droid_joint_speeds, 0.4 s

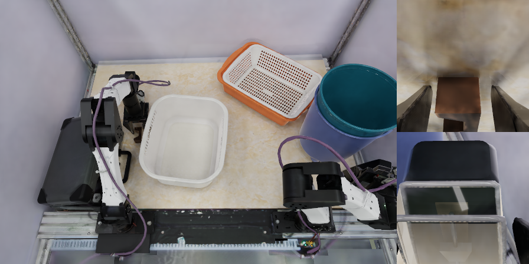R joints -97 59 19 -2 -75 -39, 132 -523 131, 93 -32 -20, -33 -94 -3, 87. L joints 0 129 98 -63 1 -5, 378 301 16, -7 -1 -100, 7 -100 0, 48. Camera -164 14 968, 48 3 -88, 0 -100 -4

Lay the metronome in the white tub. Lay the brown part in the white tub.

[0.00, 0.00, 0.00, 0.00, 0.01, 0.00, 0.00, 0.00, 0.01, 0.01, 0.00, 0.00, 0.00, 0.45]
